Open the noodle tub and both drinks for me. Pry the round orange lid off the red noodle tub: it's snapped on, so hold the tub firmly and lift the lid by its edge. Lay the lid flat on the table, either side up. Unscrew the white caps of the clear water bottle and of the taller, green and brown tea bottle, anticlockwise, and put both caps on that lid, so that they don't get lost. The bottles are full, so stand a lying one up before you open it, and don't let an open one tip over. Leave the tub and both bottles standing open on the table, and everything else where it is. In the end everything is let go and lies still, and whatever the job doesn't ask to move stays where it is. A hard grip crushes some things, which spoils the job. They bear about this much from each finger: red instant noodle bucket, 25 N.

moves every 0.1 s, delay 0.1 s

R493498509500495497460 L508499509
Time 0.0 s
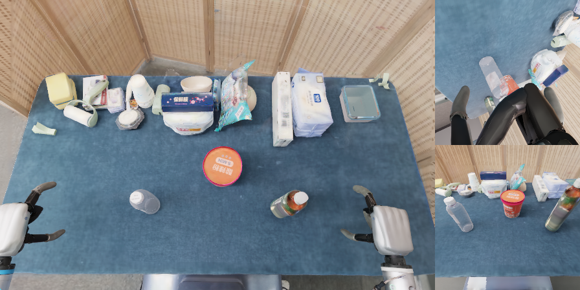C569 R591668268437562547525458587103e614599191 L403658269566563540489455589105e375589197

R485496517499491494460 L515498519499499499500
R473492531498483489460 L530496534498499498500
R465490540498478487467 L539495544498499497500
R459487546498475485478 L550493550498499496500
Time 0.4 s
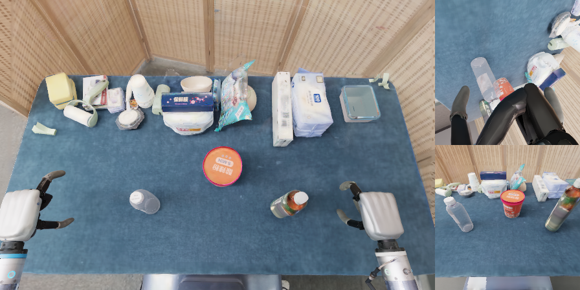C569 R583667277437569535505459591041e614594199 L409657278564565540487457589105e376590203

R456488546497474483500 L551494551497499496500
R452488545498474483500 L557495550497499495500
R450489542498474482500 L556497548496498496500
R444492533499476482500 L562502540495498496500
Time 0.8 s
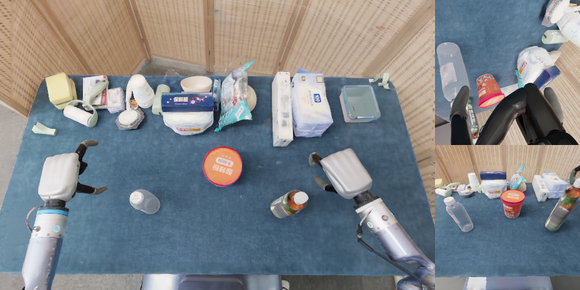C569 R565662295446583510464466587026e609583217 L427657298564566539483463591105e382597220

R441494526500478482500 L565506533495498496500
R436499516500480483500 L567517518494497496500
R436500512501482483500 L566523507494497497500
R433503506500483484500 L564531496493497496500
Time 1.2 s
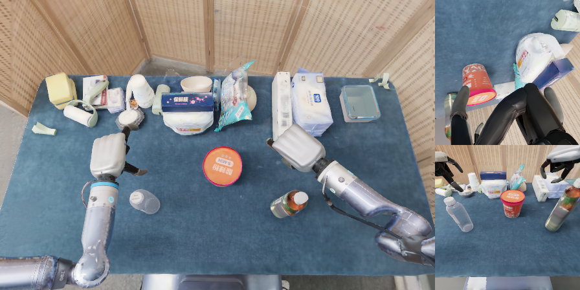C569 R542660305468595497433480571026e598575231 L452662308565567536478471593105e399610237

R432504503500484484500 L561534492493496495500
R432506501501485485500 L555541486492496493500
R432508501500485485500 L552544482493497491500
R437513500500486485500 L544548479495496482500
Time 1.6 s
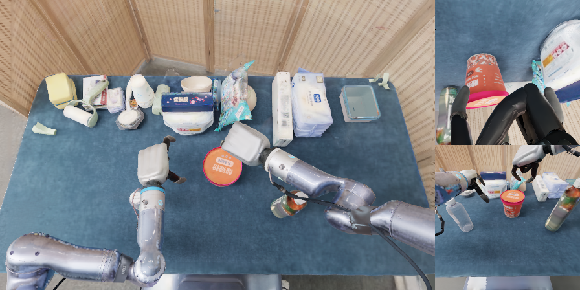C569 R515662308492600494416496554026e582572243 L475676304568565533472483594105e419625242

R443515500501487485500 L541549478498497475500
R460516498499491489500 L527542485500500472500
R473512498500494492500 L519531493503503471500e495513483
R489507500500497496500 L506519500503502479500e495504493
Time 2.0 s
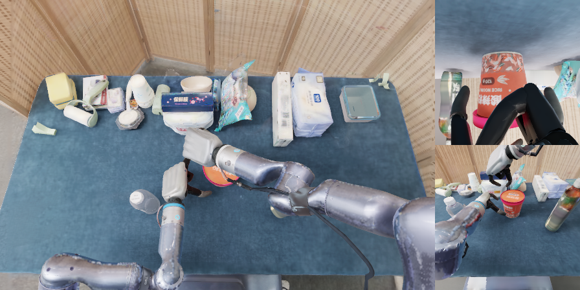C569 R495667308510599495409512540026e564573250 L491691298588534534465497594105e425637233

R495503499e496503501 L503513499503504488500
R502501501 L502505500502502494500
L499505498
L501501499
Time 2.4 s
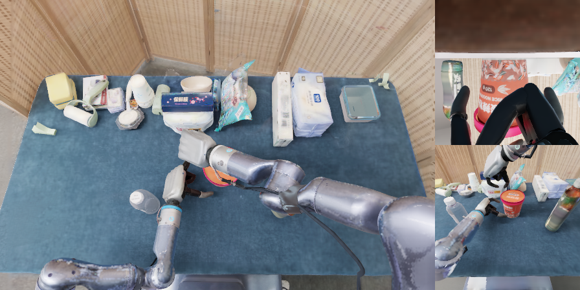C569 R493668308512599494409514539026e561574251 L492695298593517533467500594105e424638231

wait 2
L506504501500504500500
L512507502500508500500
L517507505500508501500
L519506507500506501500
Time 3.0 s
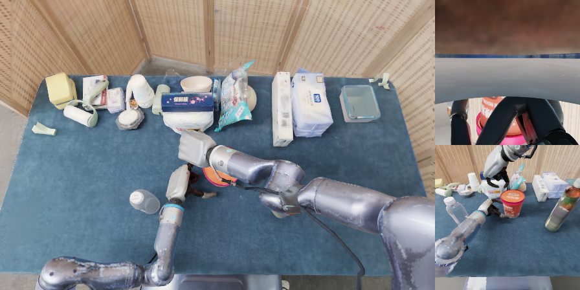C569 R493668308513599494409514538026e561574251 L495697298595517526473500596105e425637232

L519503505500503500500
L516501503e516497509
L508500502500500500460e510496508
L503499501501501500460
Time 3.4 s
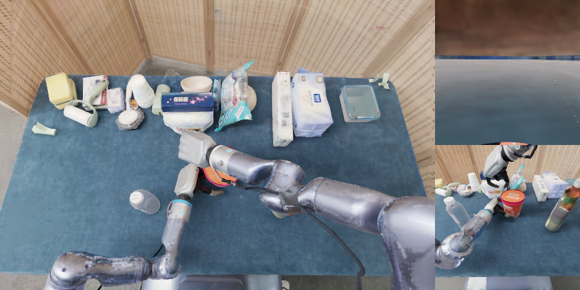C569 R493668308513599494409514538026e561574251 L502698300596517523477501597094e429637234

L500500500500501500460
L500500500500501500460
L500500500500500500460
L500500500500500500460
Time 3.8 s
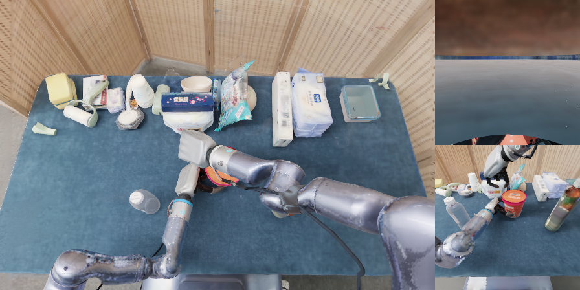C569 R493668308513599494409514538026e561574251 L502698300596517522477500597083e430636235

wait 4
R503507499
R507513497
R507518496
R505518497
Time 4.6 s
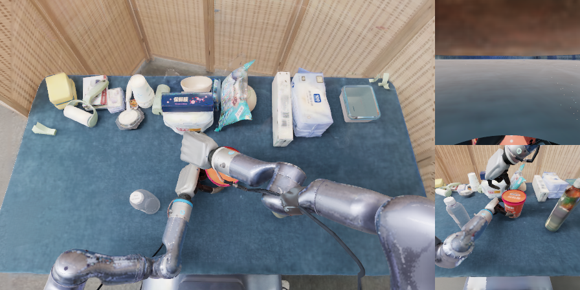C569 R494671308513599495409514538026e561575252 L502698300596517522477500597083e430636235

R502517498
R502516500
R500510500500501500476
R501507500500501499476
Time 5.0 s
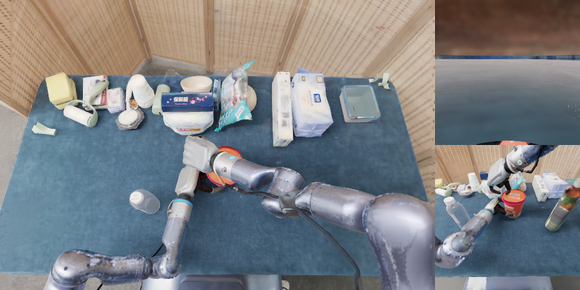C569 R495677307512599495409513538016e561579252 L502698300596517522477501597083e430636235

R501506498
R501506498
R502506498
R502505498
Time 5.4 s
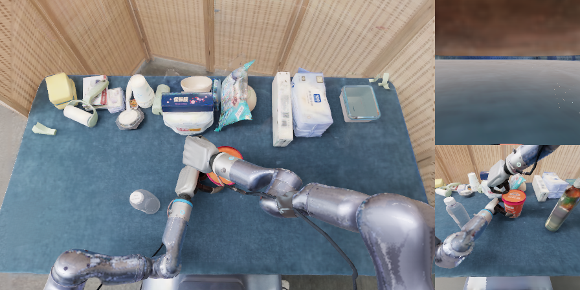C569 R495677308512599496409513539001e560579253 L502698300596517522477501597082e430636235

R503504498499500501500
R503502498500500502500
R503500498501500504500
R502498498501500505500
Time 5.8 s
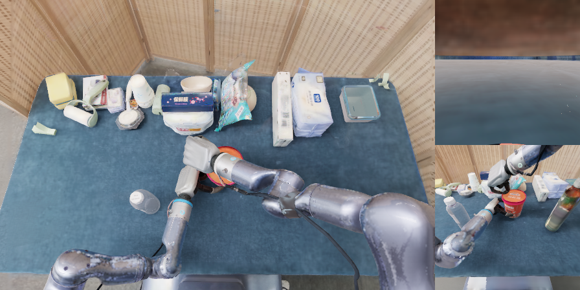C569 R495677308510599497408510539001e561580252 L502698300596517522477501597082e430636235

R501496498502500506500
R501494498502500507500
R500493498501500506500
R499492498501500504500
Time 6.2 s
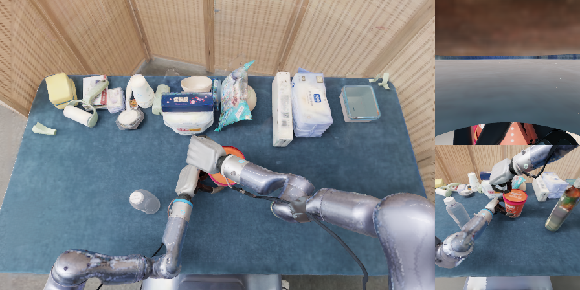C569 R496676307503600500408502539001e566582252 L502698300596517522478500598082e430636235

R498490498 L498502501
R498489498 L498502501
R497484499500500500500 L497503500
R497481500499500499500 L497503500
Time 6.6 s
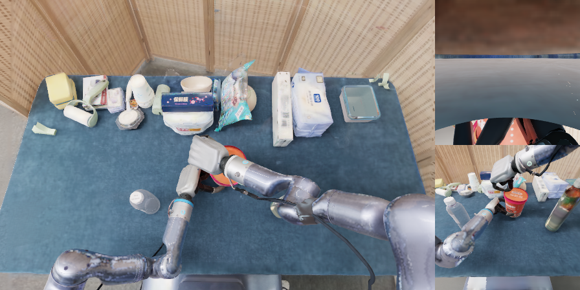C569 R497672307501600500408501539001e568580251 L502698300596517522478500597082e430636235

R499483501
R500484501499500498500
R499489500e495486498
R499492500500500498500
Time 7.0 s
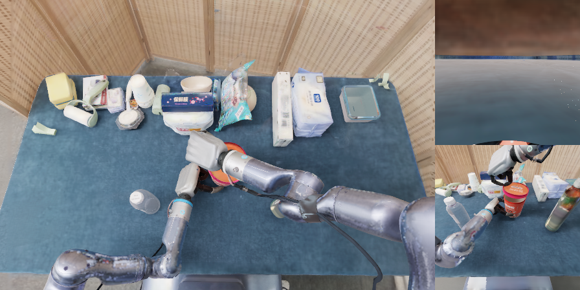C569 R496666307502600498408503539001e568574250 L502698300596517522477501597081e430636235

R501498500
hold
hold
hold
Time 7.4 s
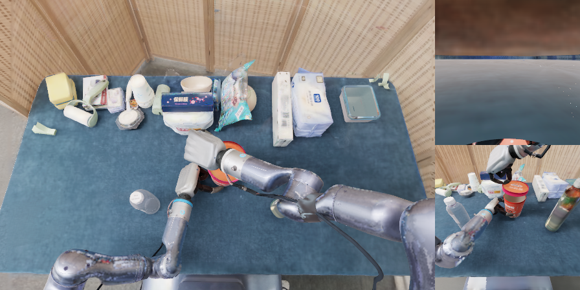C569 R496664307504600499408504539001e566572250 L502698300596517522477501597081e430636235

hold
R502501489503497502500 L500500500500500500527
R503501477506495505500 L500500500500500500527
R506505459508493507500 L500500500500500500523
R507506450509492508500 L500500500500500500506
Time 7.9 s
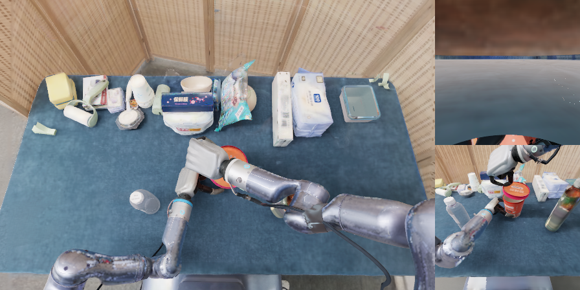C569 R497665300500600506406498533001e569573249 L502698300596517522477500597095e430636235

R508511443507495506500 L489496497
R508513443506496503500 L478491494e481488507
R507525448501499501500 L467490501499495510485e484483513
R506536457498500499500 L464491508498491520485
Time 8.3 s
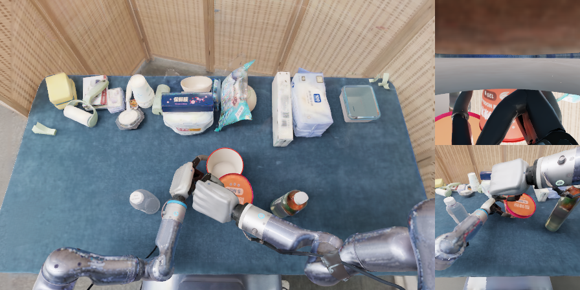C569 R500669279495598518403490524001e576582248 L496696299595520524476500597096e426633237

R499548473493502496500 L465475519496488523493
R495555488491503494500 L462464528494487525500
R487551504489506491500 L459451525498489518500
R481544509487509489500 L457448516501491511500
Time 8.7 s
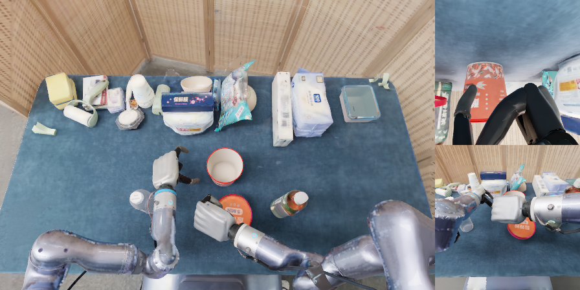C569 R499689271502600509404500528001e572596250 L479688306577553534463494593087e424624244

R481527511490508492500 L448456503503495504500
R487519507493506495500 L445460497505499498500
R493515505497503497500 L436474487504502495500
R496515500 L436480483504505492500
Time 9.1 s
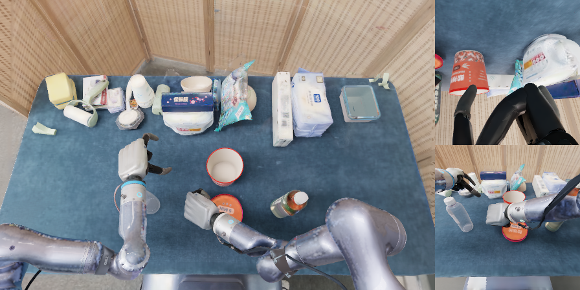C569 R494700275513599496408513537001e559598253 L459670308574554542458488590087e409611244

R499509498499500500522 L436496470501509489500
R500502499500500500522 L439506462500512487500
R500496500500500500514 L453528450496513487500
R500494500500500501505 L467541445496514488500
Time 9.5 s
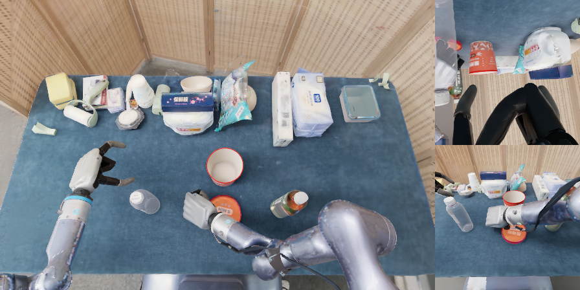C569 R493703275513599495408514537015e557600252 L437667298588534533468491594087e384599225

R500496500 L489548448496512490500
R499498500 L500550455497509492500
L511537468498507492500
L507528477499505496500
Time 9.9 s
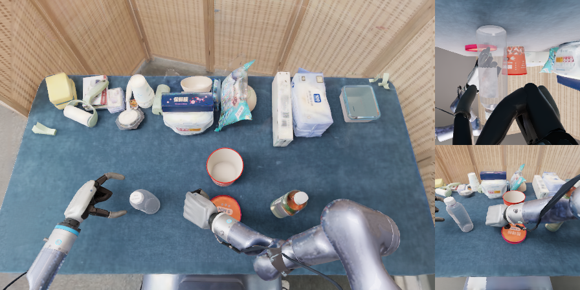C569 R494702275513599495408514537016e558599253 L434683279597520517483499599087e380605211

L504513490
L501506496
hold
hold
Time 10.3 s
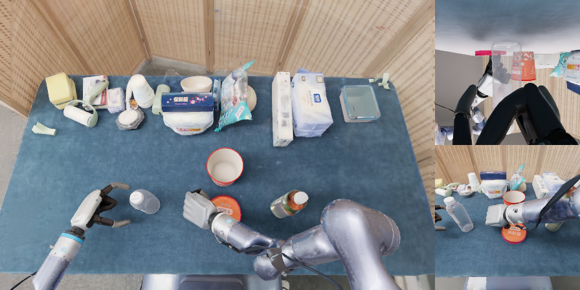C569 R493702275513599495408514537016e558599253 L435688275597518514486500599087e381611209

hold
R500488500 L510500502
R500477500 L519500503
R498461511497508502536 L527498504
R497451520493516503536 L529498505
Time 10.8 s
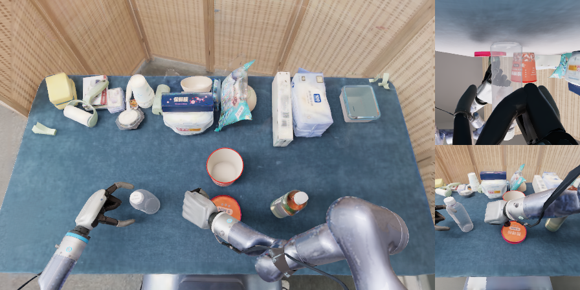C569 R493695275512599493409514538024e557593253 L439688275597519514486500599087e382612210

R483444527493522504520 L526498505
R471445524492525503505 L523498504
R457449515493522501500 L512499502500500499460
R450452511495518499500 L506499501500500499460
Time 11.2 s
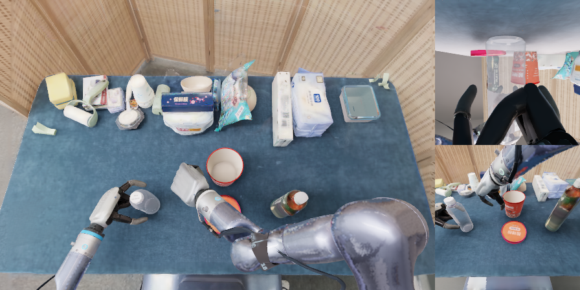C569 R486674285504598480424516563048e545572250 L448688277597518514486500599075e384615211

R443461498498511496500 L501500501500500499460
R441467492500507494500 L501500501500500499460
R442479480501501492500 L501500501500500500460
R443484477502498492500 L501500500500500500460
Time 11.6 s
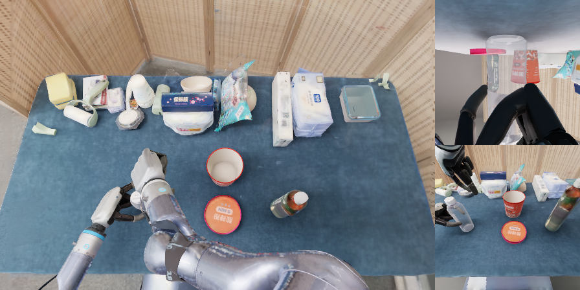C569 R466660285509597479435522573048e518558235 L448688277598517514486500599052e384616211

R453491475501497494500
R467498477500499497500
R487502489
R495501495
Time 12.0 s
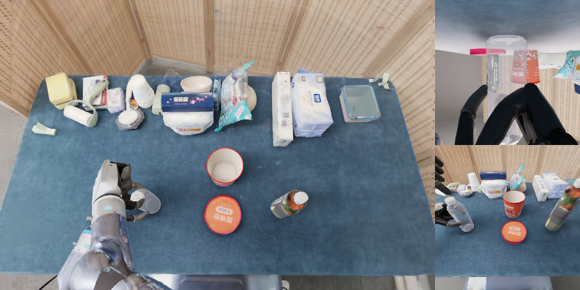C569 R450656278518597481434526571048e505561224 L448688277598517514486500599052e384616211

hold
hold
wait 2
R500510500
R499519500
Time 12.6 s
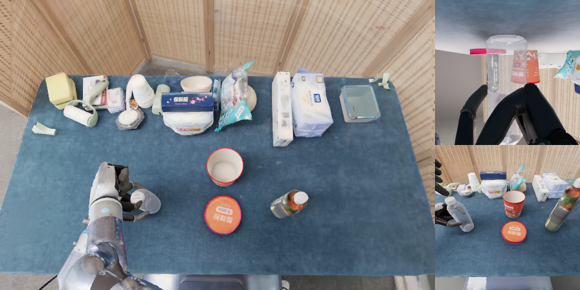C569 R449657277517597481434526571048e504562224 L449688277598517514486500599051e384616211

R501523500
R501521501
R501512502500499500460
R501505501500499500460
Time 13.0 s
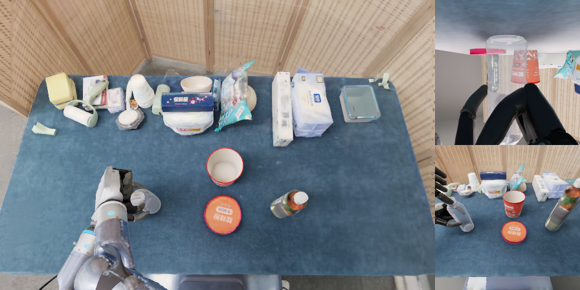C569 R449665277517597481434526571041e502566224 L449688277598517514486500599051e384616211

R501500502500500500471
R501500501500500499475
R501501501500500499475
R501501501500500500475
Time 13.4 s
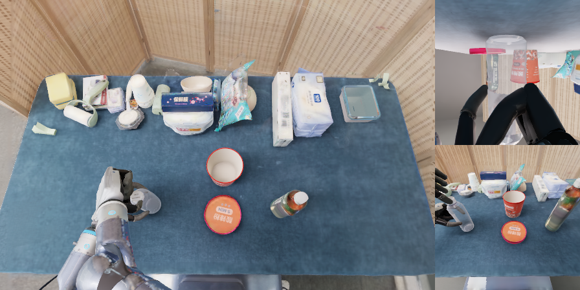C569 R449665277518597481434526570030e502566224 L449688277598516514486500599051e384616211

R501500501500492500490
R501500501500484500490
R501501501501473499490
R501500501501466499490
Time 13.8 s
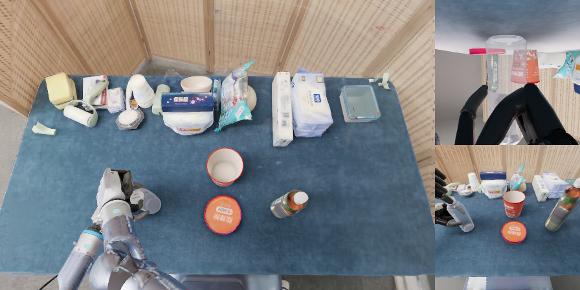C569 R449665277519597483424525560030e506565228 L448688277598517514486500599051e384616211

R502500501501462499490
R501500501500461500490
R501499501500461500490
R501499501500462500490
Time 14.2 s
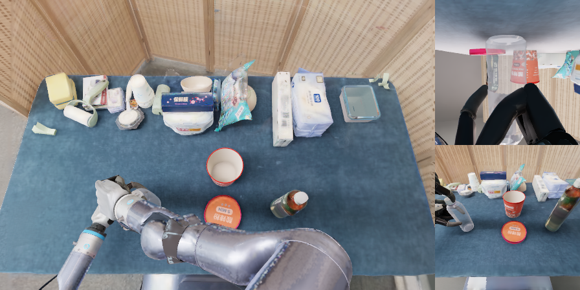C569 R449665277526597497404526513030e523566242 L448688277598517514486500599051e384616211

R501497501500463500490
R500496501499463500490
R499496501499468501490
R499496501500474501490
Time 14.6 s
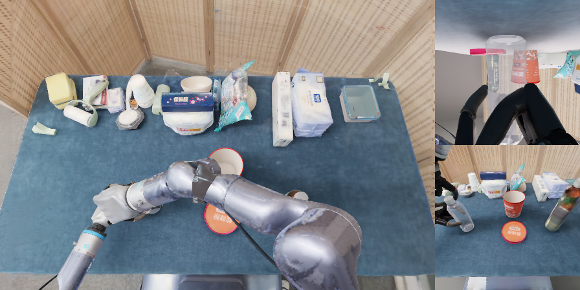C569 R449664277525596510411527462030e531576249 L449688277598517514486500599051e384616211

R498493501500486501490
R498490501500496501490
R497486501
R497484501
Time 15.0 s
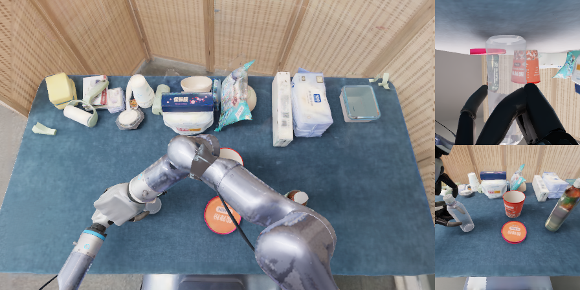C569 R450662277523596513419526448030e528583249 L449688277598517514486500599051e384616211

R498486501
R498490500
R498494500
R498497500
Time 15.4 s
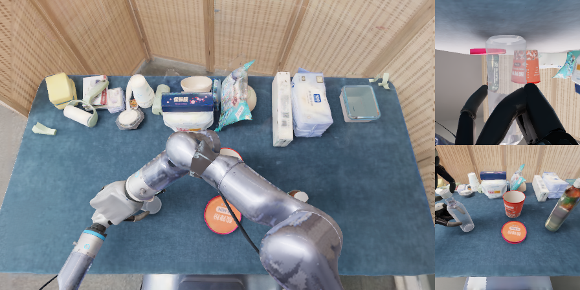C569 R450658277522597514419526448030e528580249 L449688277598517514486500599051e384616211

R498498501
R498498501
R498498501
R498498500
